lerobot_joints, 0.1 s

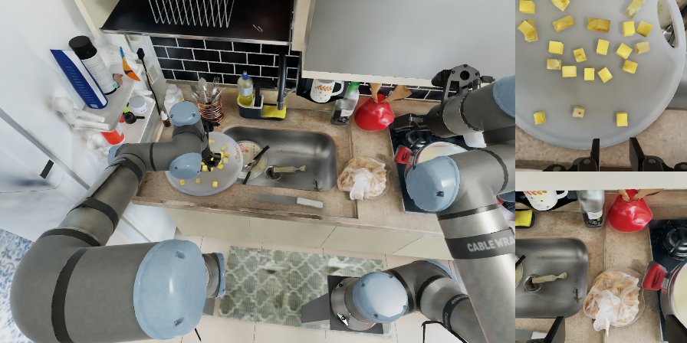R joints -72 -53 -112 -76 81 17, 377 -363 431, 50 1 -87, -1 -100 -1, 88. L joints -81 -79 -131 -56 89 6, 393 228 136, 8 -1 -100, 4 -100 1, 30. Camera -99 10 970, 51 3 -86, 7 -100 1
{"right_j1.pos": -71.7, "right_j2.pos": -53.3, "right_j3.pos": -111.6, "right_j4.pos": -76.4, "right_j5.pos": 81.4, "right_j6.pos": 16.7, "right_grip.pos": 100, "left_j1.pos": -81.2, "left_j2.pos": -78.5, "left_j3.pos": -131.0, "left_j4.pos": -56.4, "left_j5.pos": 89.1, "left_j6.pos": 6.5, "left_grip.pos": 34}

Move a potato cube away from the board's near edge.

{"right_j1.pos": -71.7, "right_j2.pos": -53.3, "right_j3.pos": -111.6, "right_j4.pos": -76.4, "right_j5.pos": 81.4, "right_j6.pos": 16.7, "right_grip.pos": 100, "left_j1.pos": -85.5, "left_j2.pos": -89.9, "left_j3.pos": -133.5, "left_j4.pos": -46.8, "left_j5.pos": 90.1, "left_j6.pos": 1.8, "left_grip.pos": 34}
